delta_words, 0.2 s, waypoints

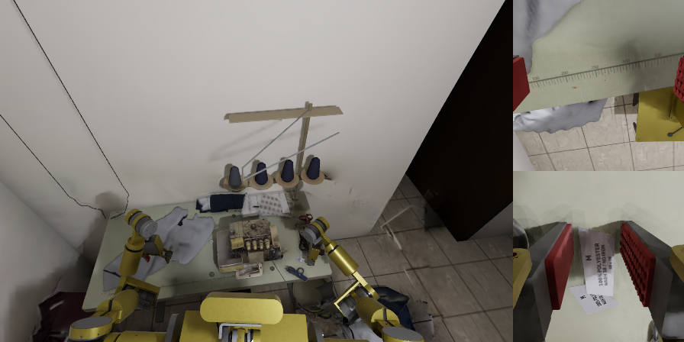R 279 1273 590, 0 100 0, -23 0 -97, 32. L -454 1129 520, -1 100 -2, 100 1 -6, 83. Camera 1294, 0 72 70, 100 0 0

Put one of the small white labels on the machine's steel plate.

R down 2 tipaway 0 open 2 L right 0
